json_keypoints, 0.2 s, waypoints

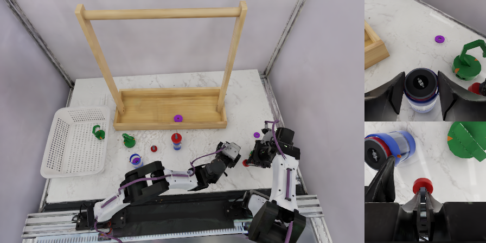R 179 -330 100, 40 20 -90, -28 -90 -33, 7. L 247 -269 97, 75 -66 -7, -66 -75 -1, 48. Camera -105 -36 965, 50 -2 -87, -6 -100 -1
{"right": {"points": [130.8, -353.5, 207.6, 182.3, -317.4, 104.5, 174.7, -341.8, 95.7]}, "left": {"points": [157.3, -190.0, 105.0, 224.5, -294.7, 96.2, 269.5, -243.9, 97.2]}}

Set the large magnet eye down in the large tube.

{"right": {"points": [132.0, -354.0, 207.8, 182.3, -320.3, 103.7, 176.8, -338.4, 97.2]}, "left": {"points": [155.2, -190.6, 105.0, 235.1, -280.6, 96.2, 252.0, -262.0, 96.5]}}
